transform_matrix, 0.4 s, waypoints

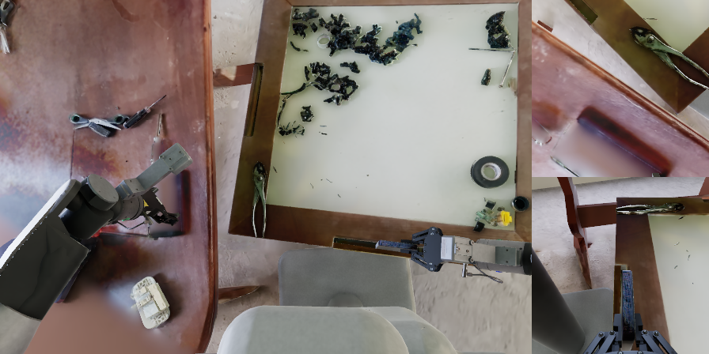R 185 -150 108, 16 83 -54, 98 -19 -1, 12. L 306 374 197, 16 2 -99, -80 -59 -14, 70. Camera 156 -24 977, 23 19 -95, -4 -98 -21
right matrix: 0.108 0.982 0.157 0.185 0.525 -0.191 0.830 -0.150 0.844 -0.007 -0.536 0.108; gripper: 0.012
left matrix: 0.581 -0.798 0.162 0.306 -0.810 -0.586 0.018 0.374 0.080 -0.142 -0.987 0.197; gripper: 0.070

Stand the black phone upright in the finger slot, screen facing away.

right matrix: 0.106 0.981 0.160 0.186 0.526 -0.192 0.829 -0.150 0.844 -0.004 -0.536 0.093; gripper: 0.007
left matrix: 0.581 -0.798 0.161 0.306 -0.810 -0.586 0.019 0.374 0.079 -0.141 -0.987 0.197
